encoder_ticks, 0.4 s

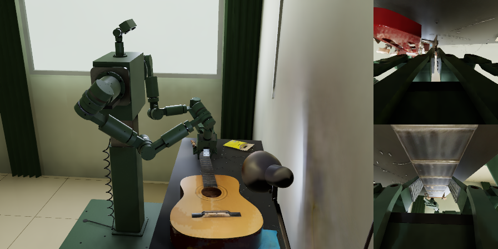R joints 137 -110 76 68 36 -103 -61, 430 -50 85, -9 64 -77, -99 -14 0, 51. L joints -97 -102 62 -90 -66 95 -96, 461 212 69, 37 -91 -18, 91 39 -12, 4. Camera 522 -1773 891, -10 93 -34, 99 11 0
3610,796,2915,2824,2462,874,1358,51,940,886,2757,1029,1301,3131,950,4

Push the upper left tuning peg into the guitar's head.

3610,796,2915,2824,2462,874,1357,44,951,880,2755,1012,1301,3137,947,0
